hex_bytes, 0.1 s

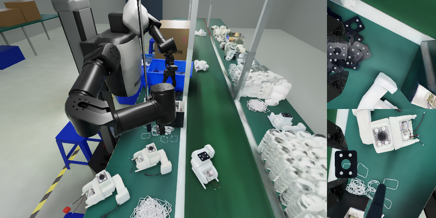R -15 616 607, -1 96 29, -21 -28 94, 53. L 50 702 1143, 1 96 -29, -96 -7 -28, 53. Camera 819, 0 62 78, 100 0 0

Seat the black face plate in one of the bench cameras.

8287C480D84781C7D380E7BA7F782080F7AB8106D1
